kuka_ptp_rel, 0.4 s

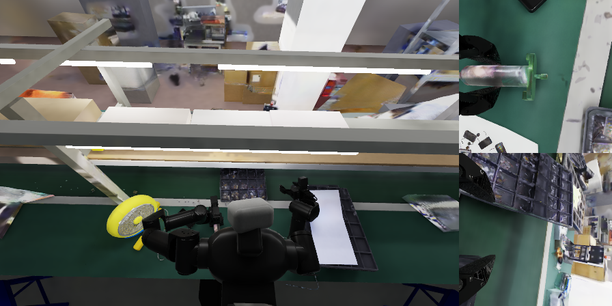R joints -4 -7 -16 -134 37 72 67, 483 -332 226, 78 22 -59, 27 -96 -1, 92. L joints -36 56 -73 -124 134 11 81, 244 149 37, -1 0 -100, 16 -99 -1, 39. Camera -111 77 1307, 62 -1 -78, 1 -100 2

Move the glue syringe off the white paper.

L: PTP_REL {A1 1.58, A2 1.28, A3 1.25, A4 -1.35, A5 1.81, A6 -16.19, A7 -0.26}
L: GRIP(0.0)
